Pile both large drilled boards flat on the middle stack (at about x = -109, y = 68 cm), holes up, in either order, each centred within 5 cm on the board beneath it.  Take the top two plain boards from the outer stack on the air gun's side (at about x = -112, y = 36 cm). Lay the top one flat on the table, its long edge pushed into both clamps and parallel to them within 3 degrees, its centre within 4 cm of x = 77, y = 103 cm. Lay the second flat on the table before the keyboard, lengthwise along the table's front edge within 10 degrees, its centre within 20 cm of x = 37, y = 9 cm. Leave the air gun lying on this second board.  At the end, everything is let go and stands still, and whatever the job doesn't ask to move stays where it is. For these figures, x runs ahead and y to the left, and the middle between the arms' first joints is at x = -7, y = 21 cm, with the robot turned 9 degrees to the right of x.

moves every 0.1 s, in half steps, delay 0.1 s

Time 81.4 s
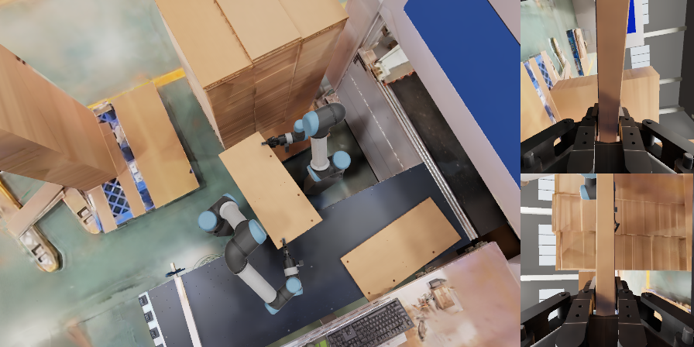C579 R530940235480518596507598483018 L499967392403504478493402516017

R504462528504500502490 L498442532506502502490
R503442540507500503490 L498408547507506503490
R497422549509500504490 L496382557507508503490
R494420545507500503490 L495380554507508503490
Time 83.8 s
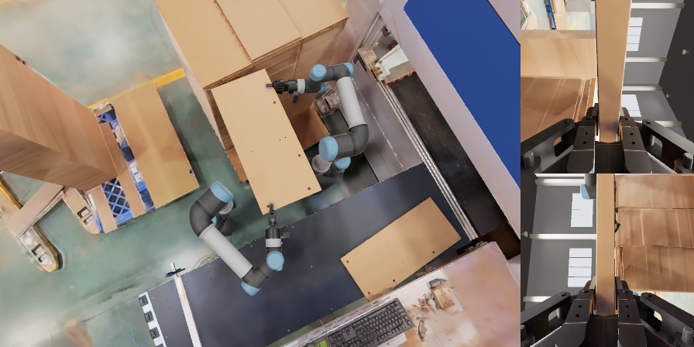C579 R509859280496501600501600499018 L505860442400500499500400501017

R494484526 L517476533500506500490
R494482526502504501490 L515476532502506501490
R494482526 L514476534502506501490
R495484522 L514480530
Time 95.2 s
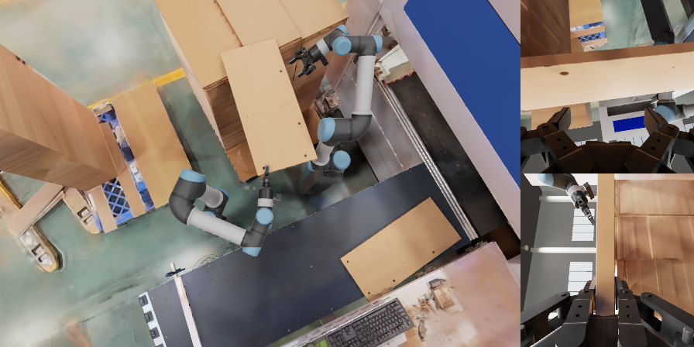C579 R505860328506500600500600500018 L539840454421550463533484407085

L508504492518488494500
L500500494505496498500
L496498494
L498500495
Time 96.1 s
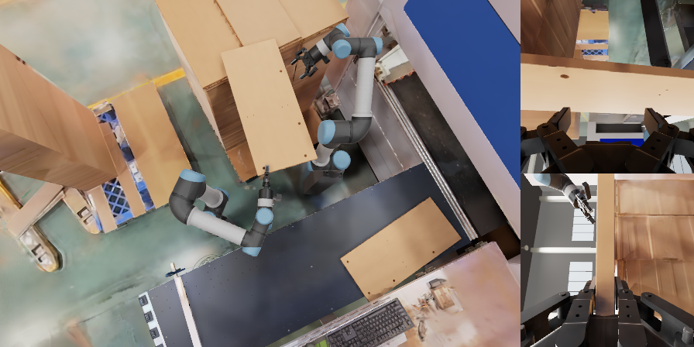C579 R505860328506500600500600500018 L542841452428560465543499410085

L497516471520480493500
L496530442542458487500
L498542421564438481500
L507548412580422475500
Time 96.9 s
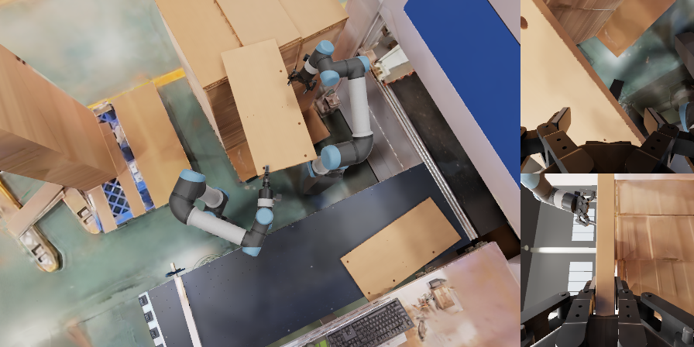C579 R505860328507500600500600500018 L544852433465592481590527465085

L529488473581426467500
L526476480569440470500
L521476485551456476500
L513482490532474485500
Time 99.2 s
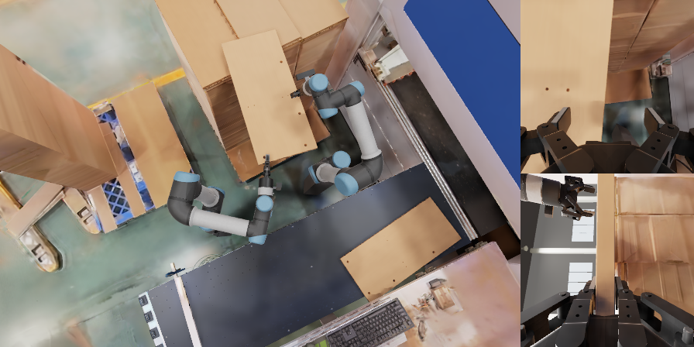C579 R506860343507500600500600500018 L551849426488594532594499535085

R501500535
R501500535
R498500530
R499498528
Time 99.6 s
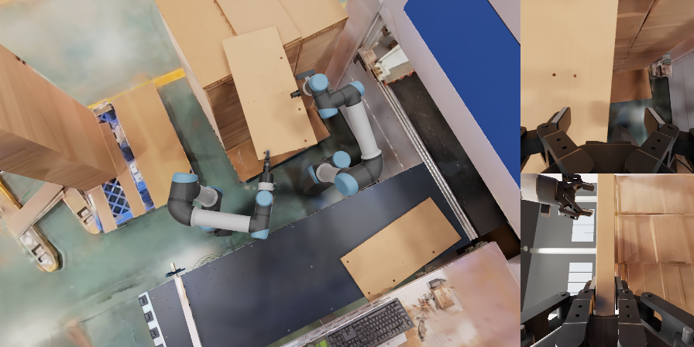C579 R506860349507500600500600500018 L551848426488594532594499535085

R500498530
R501498535
R499500534
R499500534
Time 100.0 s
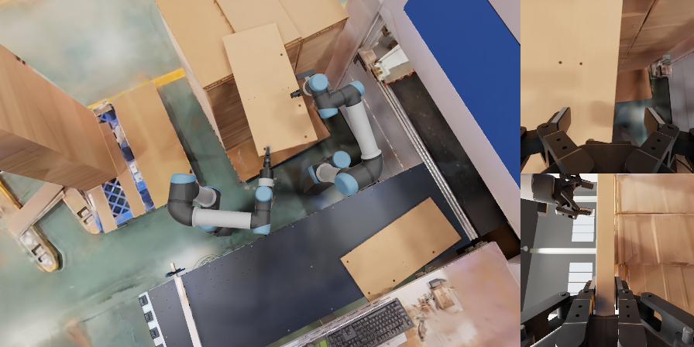C579 R506860355507500600500600500018 L551848426488594532594499535085

R501500535
R501498535
R501498529
R498498530500498500490
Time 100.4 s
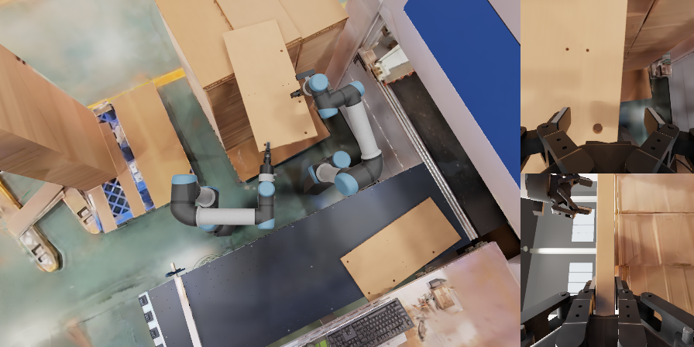C579 R507860360507500600500600500018 L551848426488594532594499535085

R499498532
R498498536
R501498535
R501500535
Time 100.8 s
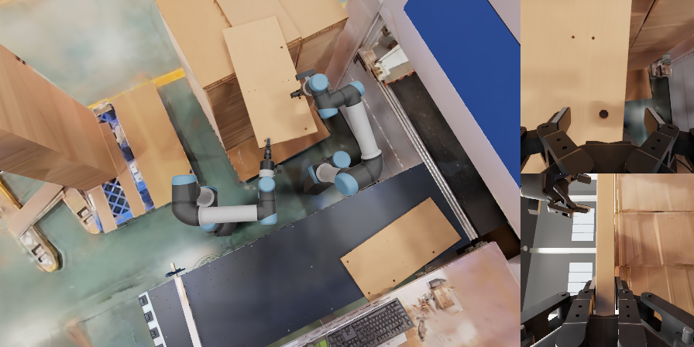C579 R507860366506500600500600500018 L551848426488594532594499535085

R501498535
R499498534
R499498528501498498490
R501498529
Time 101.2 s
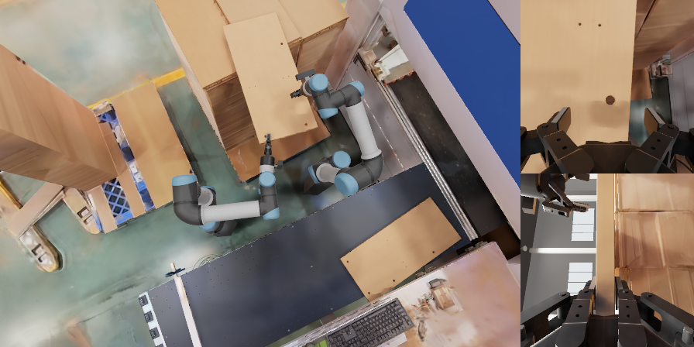C579 R507860372506500600500600500018 L551848426488594532594499535085

R500498530
R501498535
R501498535500498500490
R501498535
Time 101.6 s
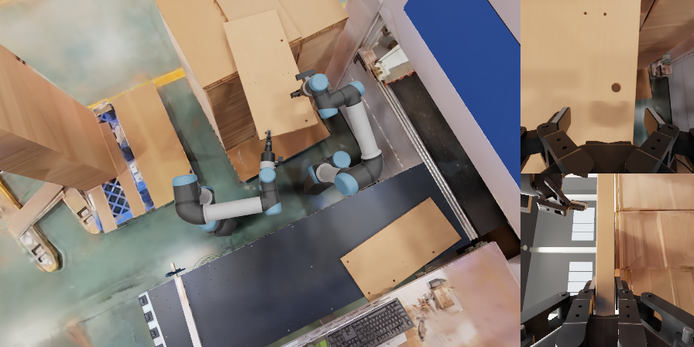C579 R508860377506500600500600500018 L551848426488594532594499535085

R501496535
R501498535
R500496530
R498498530
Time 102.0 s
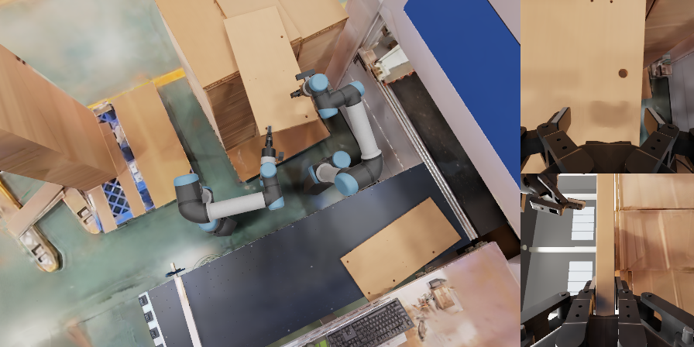C579 R509860383505500600499600500018 L551848426488594532594499535085

R500496530501498498490
R501498535
R501498535
R501498535500498500490
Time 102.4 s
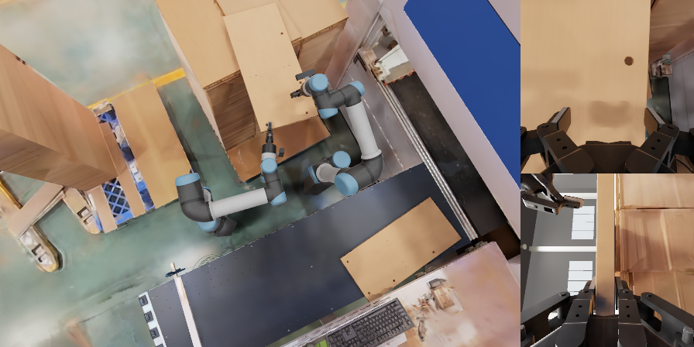C579 R509860388505500600500600500018 L551848426488594532594499535085

R501496535
R501496535
R499496528
R501496529
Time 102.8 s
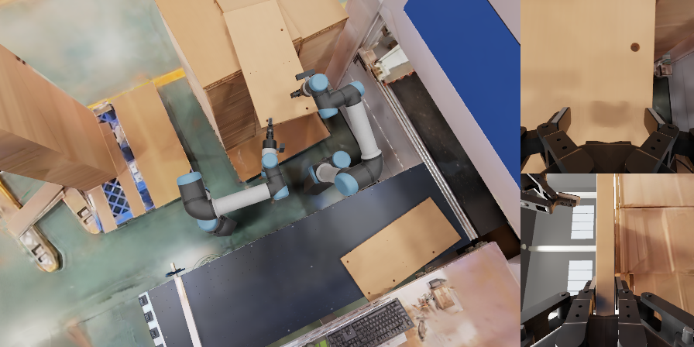C579 R510860394504500600499600500018 L551848426488594532594499535085

R500496530501498498490
R501498535
R501498535
R502496536500498500490
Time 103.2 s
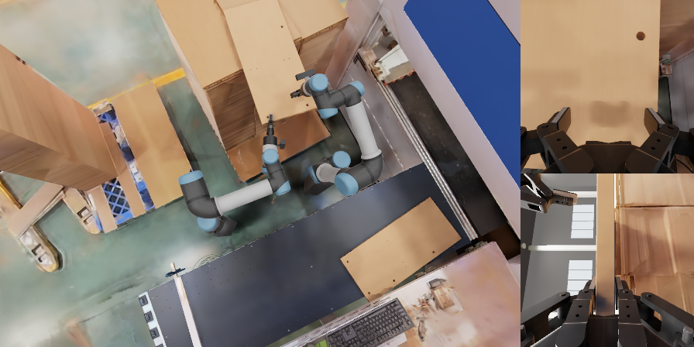C579 R511861399504500600500600500018 L551848426488594532594499535085

R502496536
R501496535
R498496530
R500496530501498498490
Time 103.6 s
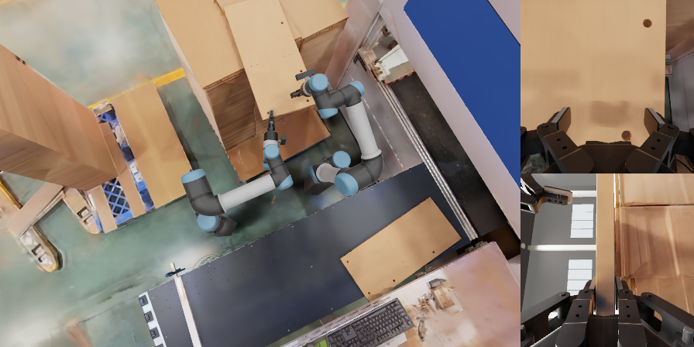C579 R512861405504500600499600500018 L551848426488594532594499535085

R502496531
R501496533
R501496535501496498490
R501496535
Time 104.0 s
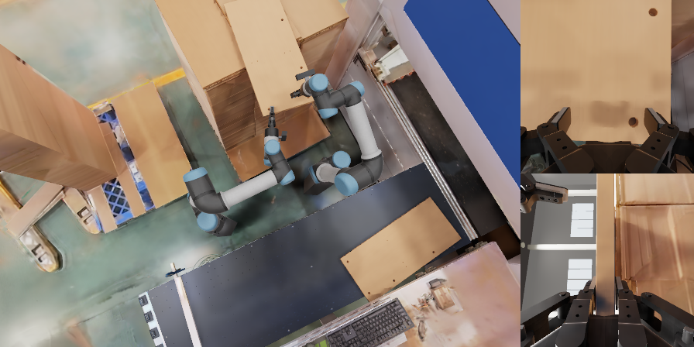C579 R512861411503500600499600500018 L551848426488594532594499535085

R502496536
R499496532
R501496529
R500494526
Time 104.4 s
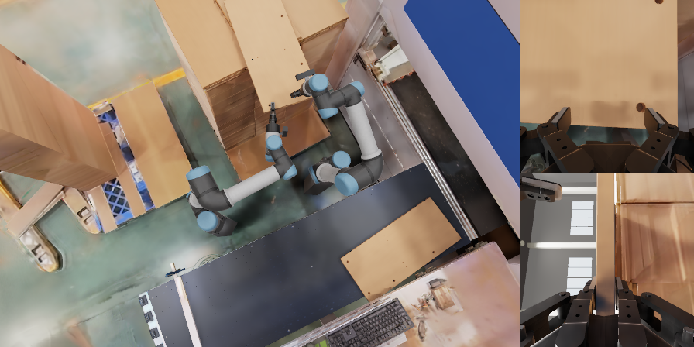C579 R513861416502500600500600500018 L551848426488594532594499535085

R500494526
R498494525
R500496522
R499496519
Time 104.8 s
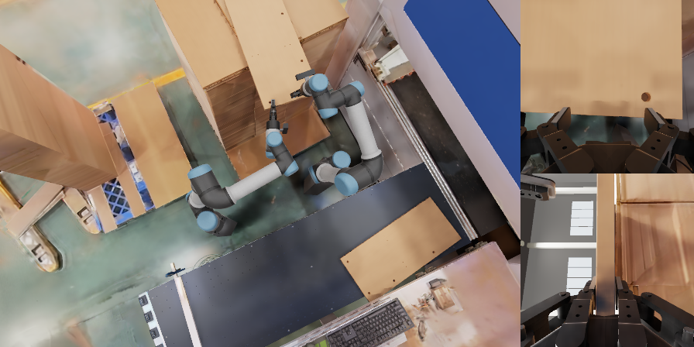C579 R514861420502500600500600500018 L551848426488594532594499535085

R499496517
R499494517501498498490
R499494517
R498494514
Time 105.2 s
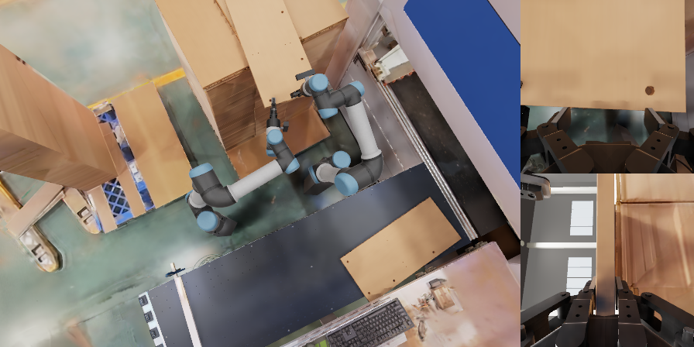C579 R515861423501500600500600500018 L551848426488594532594499535085

R496494514
R497494512
R497494512
R496494509
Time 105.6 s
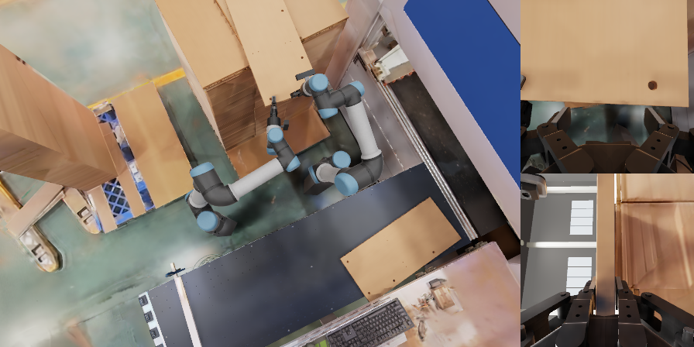C579 R515861425501500600500600500018 L551848426488594532594499535085

R496494509
R496494509
R496494509
R497494507500498500490
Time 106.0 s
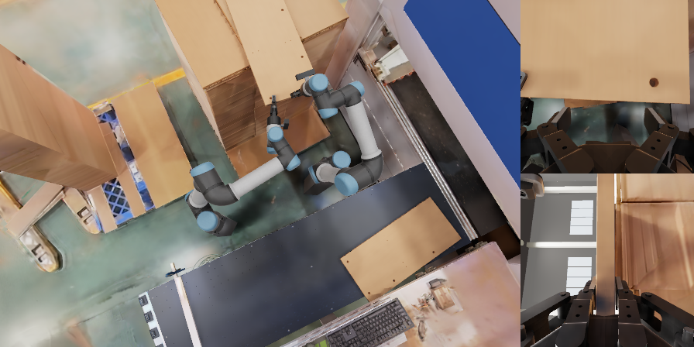C579 R515861426501500600500600500018 L551848426488594532594499535085

R497494507
R497494507
R497494507
R497496507
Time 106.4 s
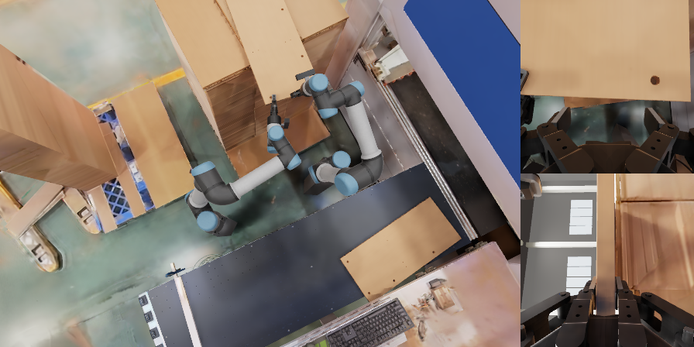C579 R515861427501501600499600499018 L551848426488594532594499535085

R496496509
R496494509
R496494509
R498494506
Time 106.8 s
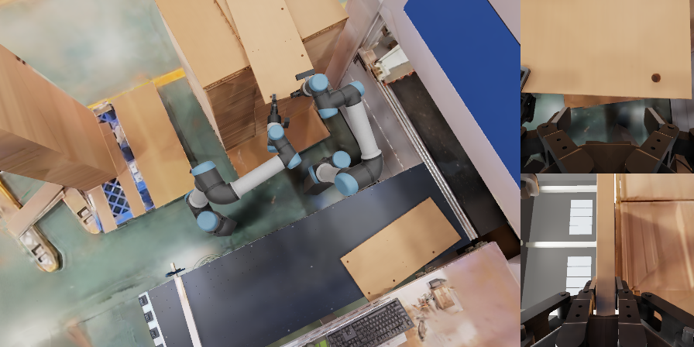C579 R515861428501501600499600499018 L551848426488594532594499535085

R496496505
R497494503
R497494503
R497494503
R497496501
hold
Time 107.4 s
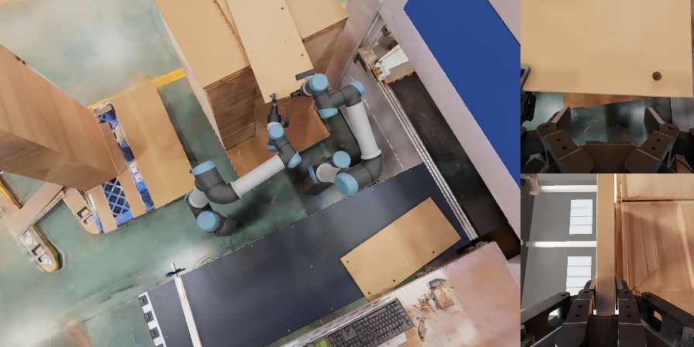C579 R515861429501501600499600499018 L551848426488594532594499535085

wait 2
R498498499501498498527
R498498499501498498527
R500498500501500498527
R502500501500500500518
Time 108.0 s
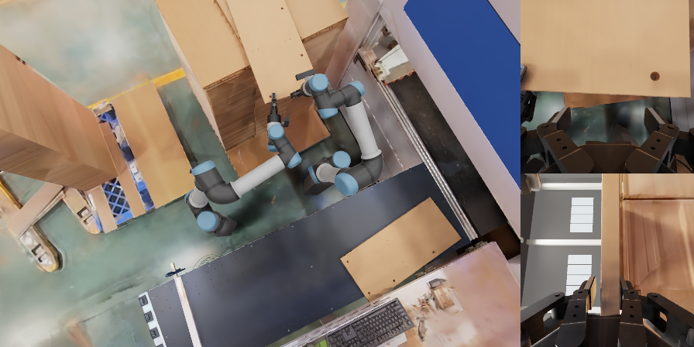C579 R515860429500500600500600500032 L551848426488594532594499535085

R500502500499500502507
R500504500
R503508499
R502506501
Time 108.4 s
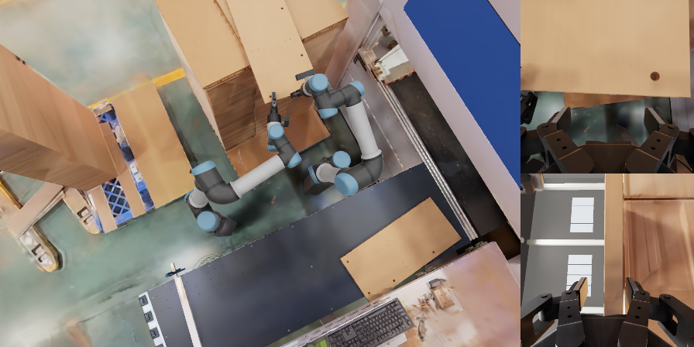C579 R515860429500500600500600500045 L551848426488594532594499535085

R502506501
hold
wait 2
R496502490
R490502478
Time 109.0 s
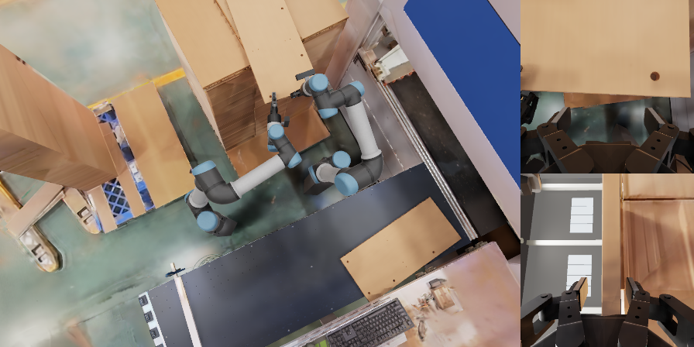C579 R515860429500500600500600500045 L551848426488594532594499535085

R485500470
R485496470
R485494468
R483494467
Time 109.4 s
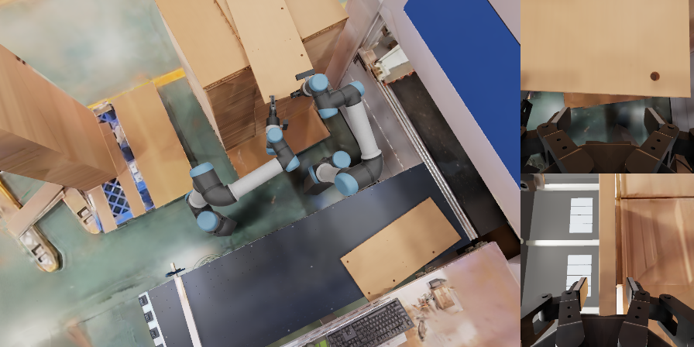C579 R513861424500501600499600499045 L551848426488594532594499535085

R487496475
R486494477 L507500499
R487494475 L513500499500502500500
R483494467 L519500497500504500500
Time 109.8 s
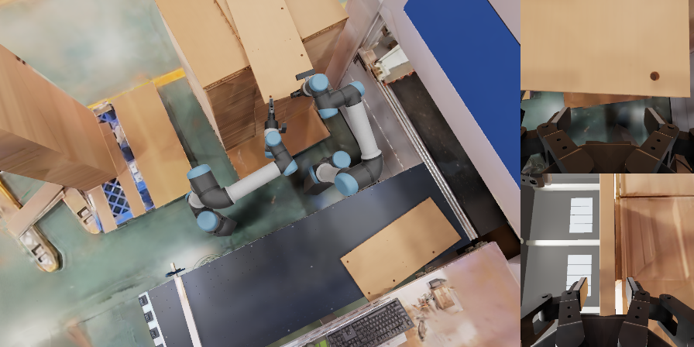C579 R511861421500501600499600499045 L551848426488594532594499535085

R483494467 L519500497
R483494467 L520500498500504500500
R483494469 L522500500
R487496475 L518502499500504500500
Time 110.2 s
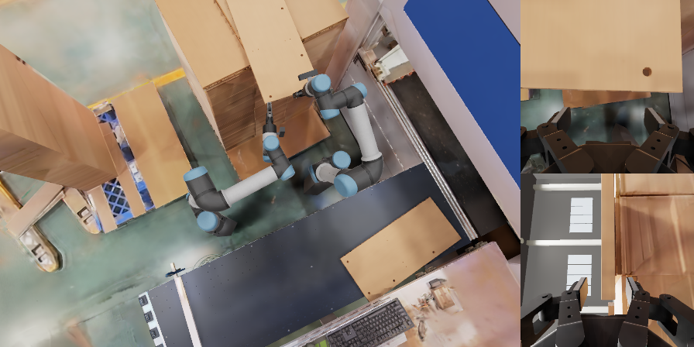C579 R509861415500501600499600499045 L554848425489594533594499533085

R489490485 L509514499
R493486491 L504526502
R495482491 L501534503
R495482491 L501532503
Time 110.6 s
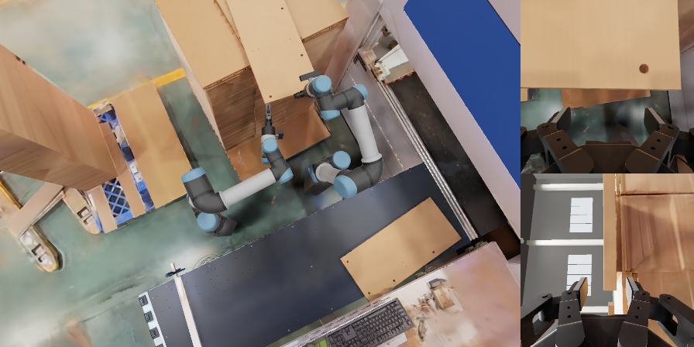C579 R507860412500501600499600499045 L556850426489594533595500532085

R495480491 L501532503
R493480491 L501532503
R493480491 L501534503
R494480493 L501530503
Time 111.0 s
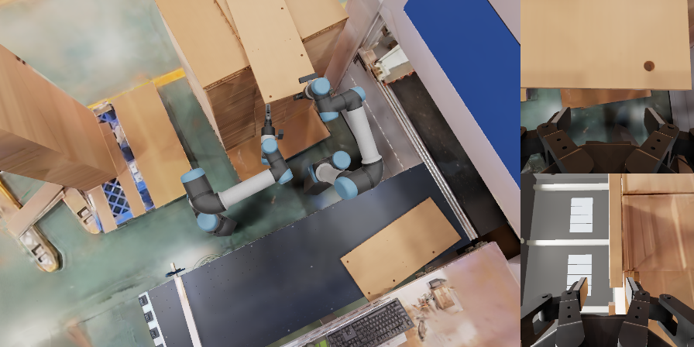C579 R507858411500501600499600499045 L555856426489594533595499532085

R495474491 L500528506
R494468489 L499526513
R494472489 L499522513
R486480486 L500512511
